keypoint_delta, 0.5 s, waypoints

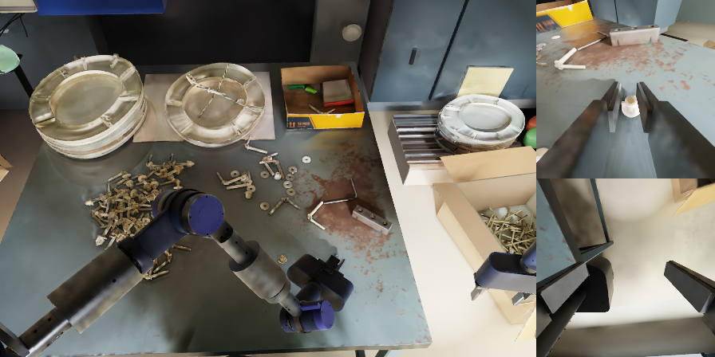R 549 968 420, -1 100 1, 99 1 -13, 90. L 195 1059 569, 48 50 72, 81 8 -58, 18. Camera 1086, 0 77 63, 100 0 0

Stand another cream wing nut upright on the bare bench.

R500500500500500500500500500 L500501500517502487483499512
